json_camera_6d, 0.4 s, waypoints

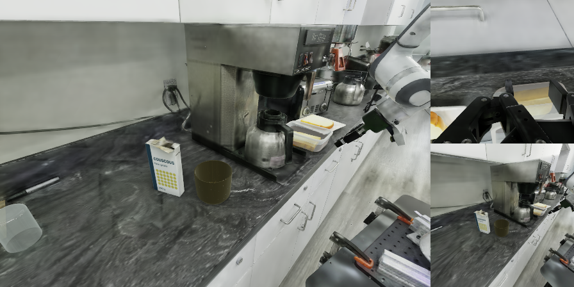R 491 -3 817, -51 55 66, -66 25 -71, 47. Camera 438, -1 -88 -48
{"arm": {"position": [0.491, -0.003, 0.817], "rotation": [0.555, 0.798, -0.234, -0.659, 0.250, -0.709], "gripper": 0.047}}

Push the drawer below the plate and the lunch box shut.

{"arm": {"position": [0.526, -0.036, 0.754], "rotation": [0.534, 0.810, -0.243, -0.669, 0.230, -0.706], "gripper": 0.046}}
